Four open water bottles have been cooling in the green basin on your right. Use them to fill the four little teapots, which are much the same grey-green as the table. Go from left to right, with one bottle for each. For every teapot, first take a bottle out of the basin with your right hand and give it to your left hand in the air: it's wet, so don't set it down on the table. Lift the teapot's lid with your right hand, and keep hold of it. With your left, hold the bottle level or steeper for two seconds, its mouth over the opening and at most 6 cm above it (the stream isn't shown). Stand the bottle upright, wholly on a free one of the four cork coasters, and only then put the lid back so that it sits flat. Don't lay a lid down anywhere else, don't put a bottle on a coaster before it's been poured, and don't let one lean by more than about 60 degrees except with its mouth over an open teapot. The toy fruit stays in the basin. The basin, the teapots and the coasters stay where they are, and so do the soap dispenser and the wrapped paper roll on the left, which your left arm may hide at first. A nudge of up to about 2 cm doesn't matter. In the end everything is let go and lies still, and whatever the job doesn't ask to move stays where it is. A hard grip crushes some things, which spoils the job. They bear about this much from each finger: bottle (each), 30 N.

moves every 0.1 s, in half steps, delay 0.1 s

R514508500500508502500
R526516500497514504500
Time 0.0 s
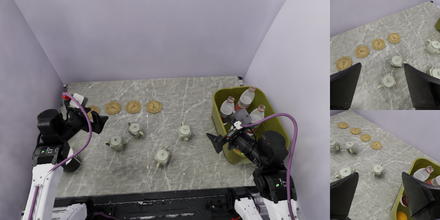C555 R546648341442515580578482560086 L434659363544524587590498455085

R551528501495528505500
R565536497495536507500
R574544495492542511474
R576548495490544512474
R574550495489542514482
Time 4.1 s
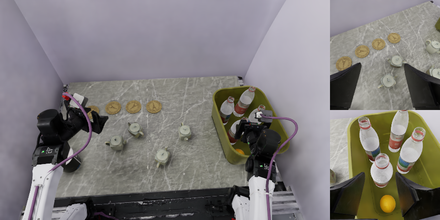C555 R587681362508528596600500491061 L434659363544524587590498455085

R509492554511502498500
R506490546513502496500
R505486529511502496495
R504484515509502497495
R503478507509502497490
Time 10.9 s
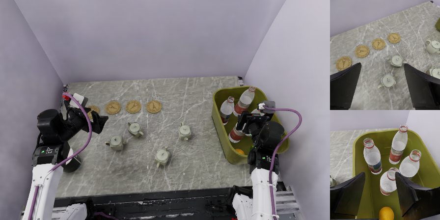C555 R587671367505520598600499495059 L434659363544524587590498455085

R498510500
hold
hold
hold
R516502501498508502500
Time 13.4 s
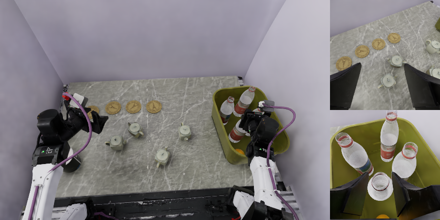C555 R595683374516525595599500483044 L434659363544524587590498455085

R502496502500500500488
R502496500500500498488
R502494500502500498488
R500496500500500500488
R500498500500500500489
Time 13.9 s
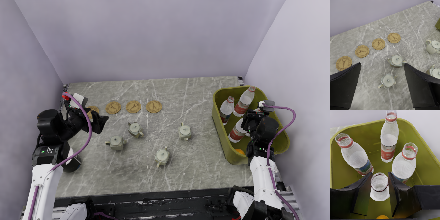C555 R595683375516524596599500483030 L434659363544524587590498455085

R500500498498500500491
R500500498498500500494
R500500498498500500494
R500500498498500500504
hold
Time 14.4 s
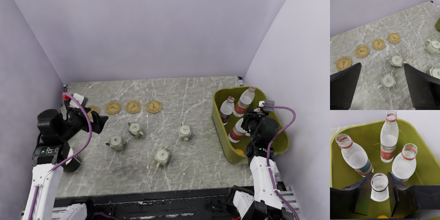C555 R595682375516524596599500483029 L434659363544524587590498455085

hold
hold
hold
hold
R497476493509500497500
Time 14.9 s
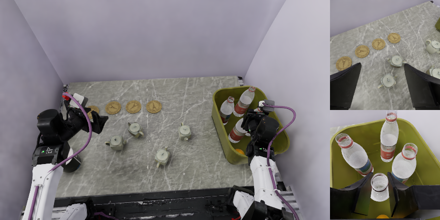C555 R595682375516525595599500483029 L434659363544524587590498455085

R496454487515500495500
R492428476515496495500
R493408472513494496500
R491402470509492497500
R489404470502490498500
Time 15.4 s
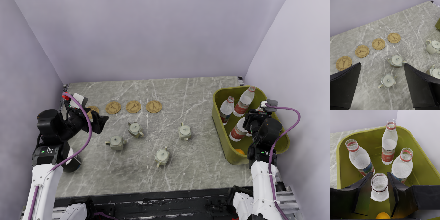C555 R594673371516520597599499484029 L434659363544524587590498455085

R488418465498488500500
R484428463493486503500
R486456473493488503500
R484456473493488503500
R480452472491486503500
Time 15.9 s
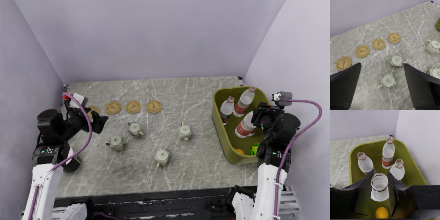C555 R593655365513518598599499487029 L434659363544524587590498455085

R483432467494486501500
R486442477498488500500
R484446477498486502500
R484458477491486505500
R487440471491486505500
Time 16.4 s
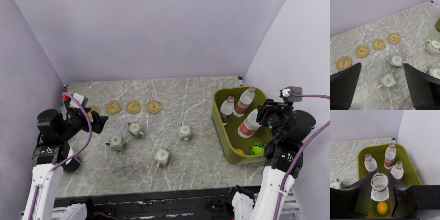C555 R591642359508519598600499492029 L434659363544524587590498455085

R487450480496488501500
R471454483496482501500
R456460484493478505500
R452446484493476505500
R434454495495472503500
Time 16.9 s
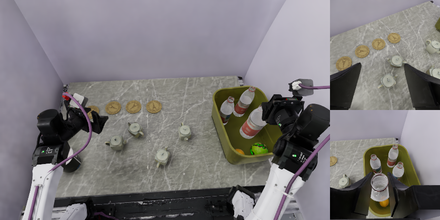C555 R588629353503521598600499497029 L434659363544524587590498455085

R416478504493468503500
R402498514493464503500
R407506520493470503500
R420506527498478502500
R423508533500482502500
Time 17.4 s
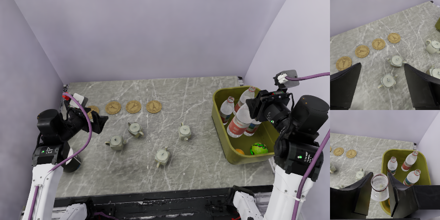C555 R569624353479523595598499522029 L434659363544524587590498455085

R454504529502492502500
R455502535502494502500
R448504542503492505500
R425506546503484505500
R442504541503488505500
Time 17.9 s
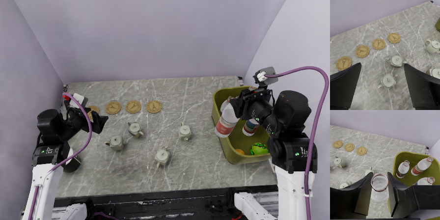C555 R556625355467525591594499534029 L434659363544524587590498455085

R444502541503492505500
R438500542505490505500
R416498542507482505500
R437498538507486505500
R436500540507488505500
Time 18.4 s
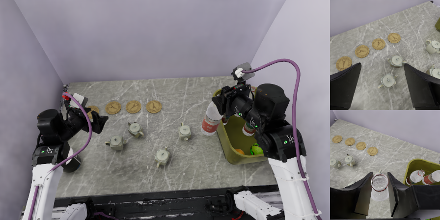C555 R542627359455526585588499547029 L434659363544524587590498455085

R430500539507486505500
R411500535507480505500
R432494531507484507500
R431492533507486507500 L512498500502504498500
R425488532507484507500 L526498500502510498500
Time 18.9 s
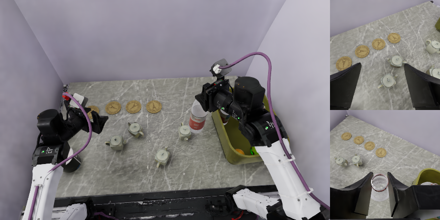C555 R530630364446529579583499556029 L434659363544524587590498455085

R403486530508476510500 L538496501505514497500
R425480526508482510500 L532496502505512497500
R427476526510482510500 L542494501507516495500
R421470523512478512500 L557494502509522493500
R401466523514472513500 L575494501510528492500
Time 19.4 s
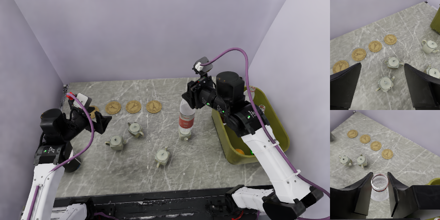C555 R518634369439531573577500564029 L439658363549522584587499450085

R418472518512476512500 L559496500508522491500
R416478518510476510500 L561492500510524492500
R414474518510474510500 L565490501510526490500
R399468521512470510500 L581488500512532490500
R418472516510474510500 L563492499508524491500
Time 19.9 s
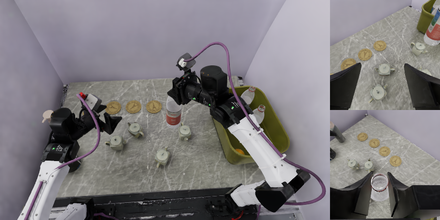C555 R503634372430530565568501573029 L451657363561517577578500438085

R423480513511476508500 L557490498508522491500
R432480508511478508500 L551488497510520492500
R428472508512476510500 L555490497510522492500
R430476508510478510500 L551494497507520493500
R440480508508480510500 L543494497505518493500
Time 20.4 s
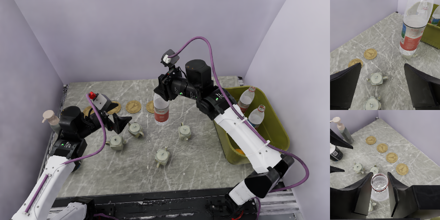C555 R491635376423529556559501581029 L461656363571511569570501428085

R457478505509484508500 L529494497503512494500
R461476501511486508500 L525496496503512494500
R464474500511486508500 L523496496503510494500
R462476499511486508500 L525496494503512494500
R461480501509486508500 L525496494503512494500
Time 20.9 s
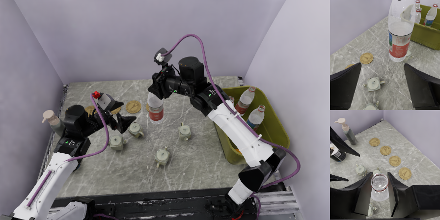C555 R486635377420529552555501584029 L465655364575509565566501424085

R461484503507488507500 L525498494501510494500
R463482504507488507500 L525500494501510496500
R465482500509488508500 L521500496501510496500
R474482498507490507500 L515500496501508496500
R478482496507490507500 L511500498501506496500
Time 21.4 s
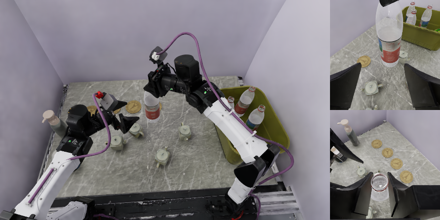C555 R482635378418528550552501585029 L468655363578507562562501422085

R480482497507492507500 L509498495
R480482497507492507500 L509500495
R482484497507494507500 L507502495
R484486499507494505500 L507502495
R488488500505496505500 L505504497
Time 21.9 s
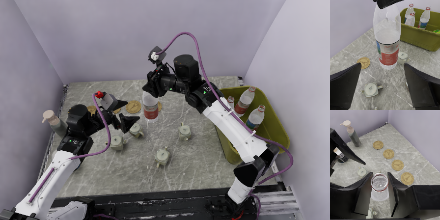C555 R481634378416526548550501587029 L469654363579506561561501421085

R494494501 L504504499
R498496502
hold
hold
hold
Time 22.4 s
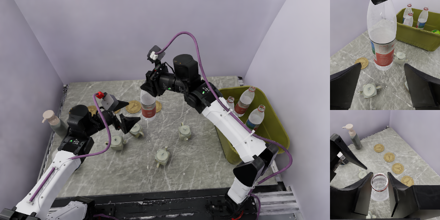C555 R480632378415524547549500587029 L470655363580506560560500420085

hold
L516498513
L532498528
L551494545
L553482556504494501500
L536464549509492497500
L527456543511490498500
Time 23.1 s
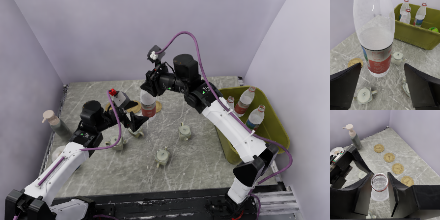C555 R480632378415523547549500587029 L479660367582510556557497418085

L521456540511490496500
L524458539511492496500
L522466534509492497500
L515470529509492497500
L512466526509492497500
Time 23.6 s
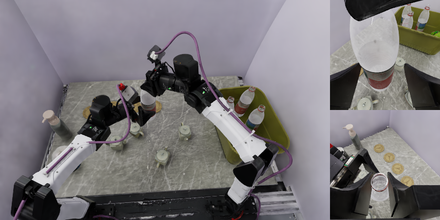C555 R480632378415523547549500587029 L485659372581510558558498419085

L508464524509494497500
L508464524509494497500
L510464524509494497500
L510468522509494497500
L505468517509494497495
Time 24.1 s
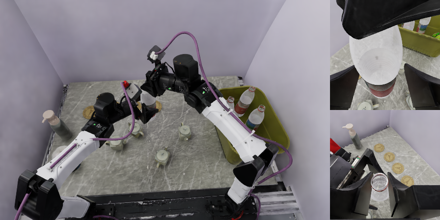C555 R480632378415524547549500587029 L487658375581510558558499419085

L500468514509494497495
L496466511509494497490
L496464511509494495490
L496466511509494495490
L498470510507496497490
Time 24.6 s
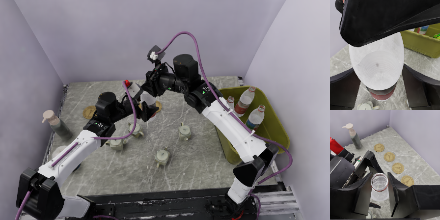C555 R480632378415524547549500587029 L488658376580509559559499420073

L499480506504498499490
L500490502502498498490
L500502500500500500490
L498508500498500502491
L498508502498500502492
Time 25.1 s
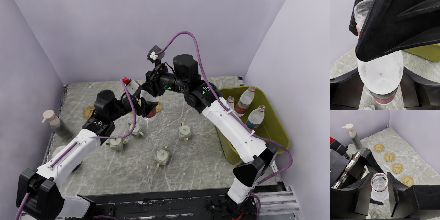C555 R480632378415524547549500587029 L488653377580506560560501420060

L498508500498500502495
L498508500498500502495
L498508500498500502505
L498508500
L498508500
L498508500
L500506500
L500506498
L500506498
L500506500
L500506500
L500506500
L500506498
L500506500
L500506500
L500506500
L500506500
L500506500
L500504500
L500504500
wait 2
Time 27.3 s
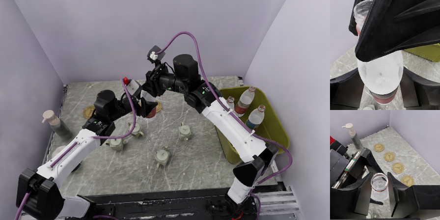C555 R480633378415524547549500587029 L488654377580506560560501420059

hold
R500498500502500500518
R500498500502500500518
R500498500502500500515
L500482500509500495500
L500470500511500494500
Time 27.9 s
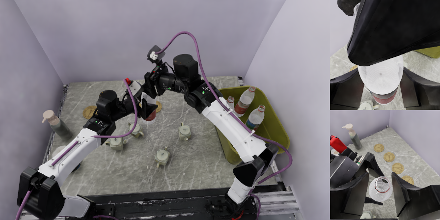C555 R480632378415524547549500587046 L488658377579512560560498420059

L500470500513500494500
L500472500511500494500
R522502488 L500476500509500495500
R543502475 L498484498507500497500
R566502461 L499490496
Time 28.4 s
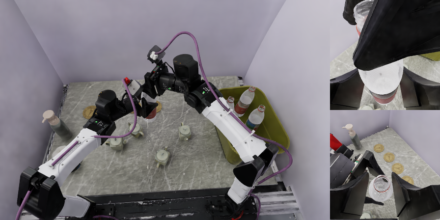C555 R480633377415524547549500587046 L488655378580507560560500420059

R582492449 L499494496
R577488454 L499496496
R552484444498498500500 L498496498
R528486434495496495500
R515500427490496490500
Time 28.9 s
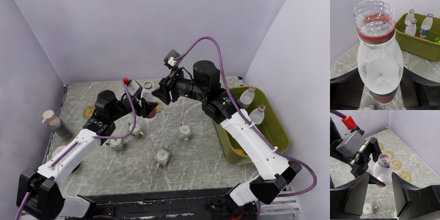C555 R492627367415519549549498587046 L488654377580506560560501420059

R504500419486498487500 L483500505
R499488415488500488500 L470496511
R499476415490504488500 L457492513498498500500
R506486442492508490500 L466494508
R496514455488510488494 L458490507
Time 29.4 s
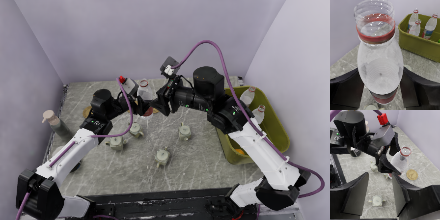C555 R490621351413523543544497590046 L483653380578505563563501422059

R484540465485512483494 L446486509496504501500
R465554457481510480488 L426484518496504501500
R455568476483510481489 L417476520
R453584504483512481492 L424468515498506502500
R453598524483512479500 L431468514498508502500
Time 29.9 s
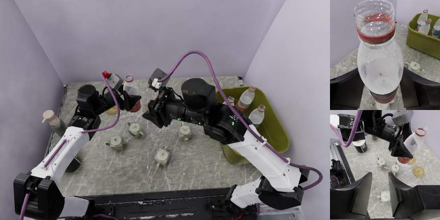C555 R484623340414529542543497590032 L469651384575505566566500425059

R465588526487512482500 L456480507498510502500
R459588527489508484500 L456488511494510501500
R457584527490508488500 L449496515492510501500
R450588530490506490500 L433494525492508501500
R459578525492506490500 L445502523491506503500
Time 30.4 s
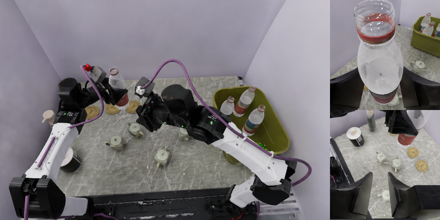C555 R477636343419539543546498589031 L456644387575503567567502425059

R457582527490504490500 L450506520489508502500
R455580527492504490500 L452506518488508500500
R446588529492504490500 L437500524490508500500
R457580523492504490500 L448506521490506500500
R457586523490504488500 L463510516490508500500
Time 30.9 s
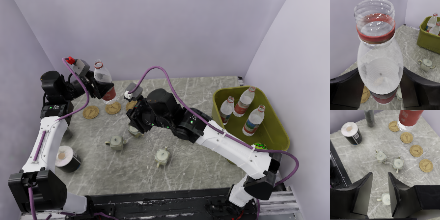C555 R469648348421545542546498589031 L442640392573503568568503427059

R459584523492504488500 L478514510488510498500
R451590526492504488500 L476510512488508498500
R462578522492504490500 L480512511490508498500
R462584522490504488500 L484516509488506498500
R462582522492506490500 L497520506488506498500
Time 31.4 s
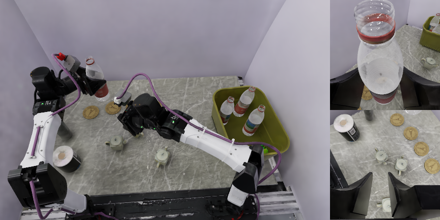C555 R461661351424551540546498589031 L436639394573503568568503427059

R453590526492506488500 L503518505488506498500
R462574520492506490500 L501516504490506498500
R462574522492504490500 L501516506490506498500
R459564523493504493500 L501516506492504499500
R451564528495504495500 L499514504494502499500
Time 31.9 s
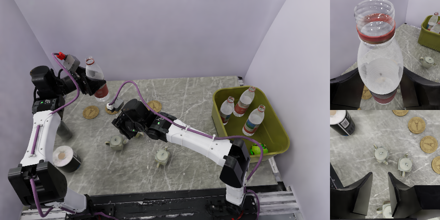C555 R455675354428558538546498589031 L436640394575505566566501425059

R462554522495504495500 L500508500
R462566520493504493500
R460566519493504493500
R451570526493506493500
R464560520495506493500
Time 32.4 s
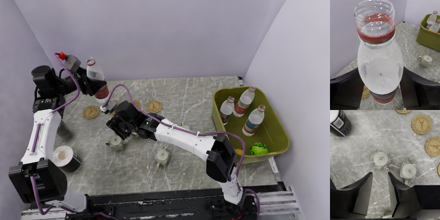C555 R447685358430561537546499589031 L436642394575506566566499425059

R471568517495506493500
R475560514495504495500
R471554517496504497500
R471552517496504497500
R477550514496504497500
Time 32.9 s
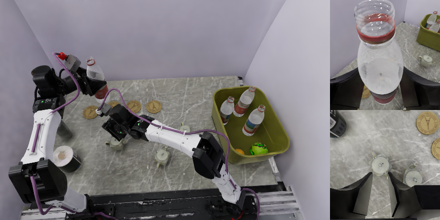C555 R441696361432564536546499589031 L436642394575506566566499425059

R486536510496504497500
R486528508
R486524508
R486526508
R488532508
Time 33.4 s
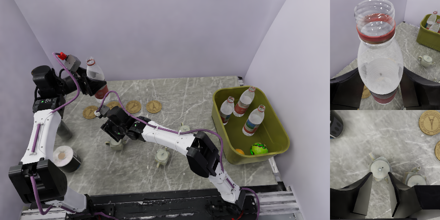C555 R439701362433564536546499589031 L436642394575506566566499425059

R490534508
R488534508
R490528508
R493522507
R495516505
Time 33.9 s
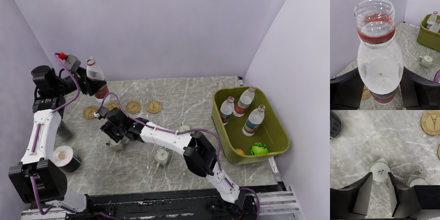C555 R437704363433565536546499589031 L436641395575506566566499425059

R497514504
R497514504
R497516504
R497516504
R500512502
R502506500
